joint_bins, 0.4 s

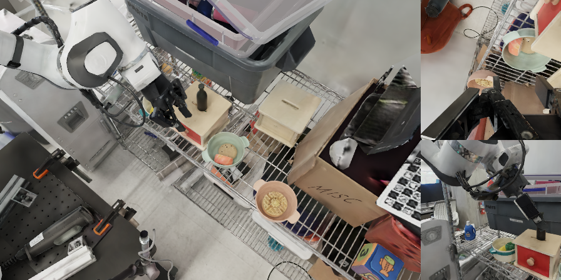R joints 46 37 -53 -117 -10 147 74, 625 -138 213, 10 -55 -83, 91 38 -15, 46. Camera 365 -455 891, 34 30 -89, 64 -77 -1

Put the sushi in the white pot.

43 160 186 197 172 85 63 132
